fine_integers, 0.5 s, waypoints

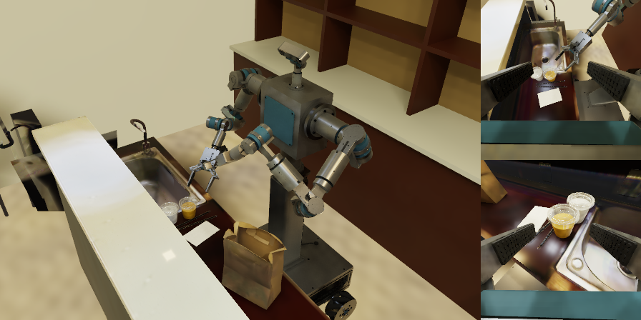R 427 -159 102, 72 42 -55, 50 -87 0, 93. L 430 28 356, -5 -74 -67, -100 7 0, 92. Base. Camera 1175 1310 1393, -46 -68 -56, -83 56 0
42723,-15897,10225,-24820,-6612,-13350,9264,42974,2812,35614,16490,-17804,7410,9244,0,0,0

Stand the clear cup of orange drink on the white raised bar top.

48408,-12849,4080,-24930,-6575,-13377,9264,42985,2821,35611,16487,-17813,7413,9244,-10,6,3
